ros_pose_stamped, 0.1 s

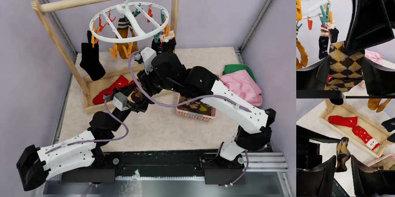R 231 48 373, 55 63 -55, 76 -65 1, 36. L 224 64 341, 69 -61 39, -66 -75 0, 72. Camera -158 16 955, 48 4 -88, 0 -100 -4
right_pose: {position: {x: 0.2306, y: 0.0478, z: 0.3733}, orientation: {x: -0.800, y: -0.368, z: -0.433, w: 0.193}}
right_gripper: {position: 0.0361}
left_pose: {position: {x: 0.2240, y: 0.0638, z: 0.3411}, orientation: {x: 0.516, y: -0.196, z: 0.781, w: 0.293}}
left_gripper: {position: 0.0724}

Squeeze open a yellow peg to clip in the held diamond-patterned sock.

right_pose: {position: {x: 0.2294, y: 0.0476, z: 0.3733}, orientation: {x: -0.800, y: -0.369, z: -0.432, w: 0.195}}
right_gripper: {position: 0.0000}
left_pose: {position: {x: 0.2240, y: 0.0638, z: 0.3410}, orientation: {x: 0.517, y: -0.195, z: 0.780, w: 0.293}}
left_gripper: {position: 0.0624}
